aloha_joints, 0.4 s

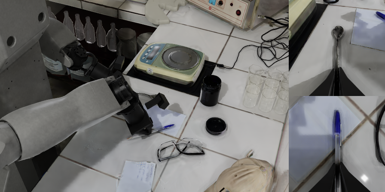R joints -40 -28 88 96 -78 -42 -38, 435 85 15, 30 28 -91, 71 -71 1, 8. L joints -45 5 -7 -113 11 8 -20, 298 224 13, 82 18 -54, 22 -98 0, 8. Torso joints -97. Base. Head 0 59. Camera 728 -557 859, -31 65 -70, 90 43 0
[-0.785, 0.096, -0.124, -1.968, 0.187, 0.140, -0.354, 0.09, -0.701, -0.486, 1.528, 1.671, -1.362, -0.737, -0.670, 0.09, -0.097, 0.000, 0.000, 0.000, 0.000, 1.036]

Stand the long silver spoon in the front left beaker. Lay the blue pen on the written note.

[-0.790, 0.095, -0.124, -1.994, 0.192, 0.198, -0.354, 0.00, -0.706, -0.496, 1.526, 1.706, -1.359, -0.745, -0.659, 0.00, -0.097, 0.000, 0.000, 0.000, 0.000, 1.036]
